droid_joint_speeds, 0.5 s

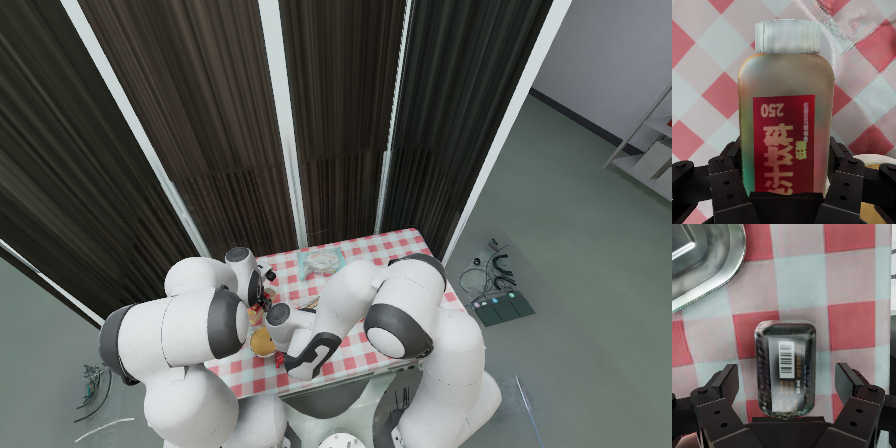R joints 26 19 28 -141 -23 155 115, 252 146 38, -1 -2 -100, -100 -7 1, 72. L joints 8 2 -5 -151 1 154 -6, 430 278 95, 1 0 -100, -59 -81 -1, 54. Camera -117 9 1115, 68 -4 -73, -7 -100 -1

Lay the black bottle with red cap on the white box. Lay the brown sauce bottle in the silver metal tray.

[0.07, 0.08, -0.08, 0.02, -0.08, 0.06, 0.06, 0.16, 0.00, 0.00, 0.00, 0.00, 0.00, 0.00, 0.00, 0.84]
